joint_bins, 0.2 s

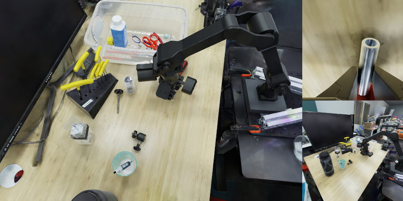R joints 4 128 89 -62 18 -63, 370 -30 19, -16 -31 -94, 93 -38 -3, 11. Camera 429 404 701, 3 -45 -89, -100 -7 0

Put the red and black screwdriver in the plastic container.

128 128 128 129 128 128 0
